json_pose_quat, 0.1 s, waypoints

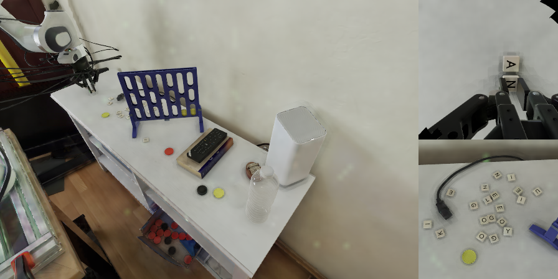R 431 501 21, 0 -1 -100, 100 0 0, 18. Camera 182 -579 569, 50 51 -70, 70 -71 -3
{"arm": {"position": [0.431, 0.501, 0.021], "rotation": [0.002, 0.706, 0.708, -0.003], "gripper": 0.018}}

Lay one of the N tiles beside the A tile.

{"arm": {"position": [0.430, 0.503, 0.013], "rotation": [-0.002, 0.704, 0.711, -0.005], "gripper": 0.000}}
